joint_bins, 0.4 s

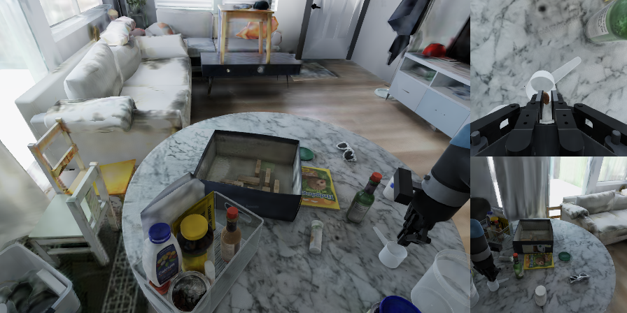R joints -219 -97 140 -132 -90 -61, 345 -108 91, 0 0 -100, 37 -93 0, 10. Camera 376 437 585, 57 -54 -62, -66 -75 4

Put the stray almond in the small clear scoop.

128 128 129 126 127 127 1
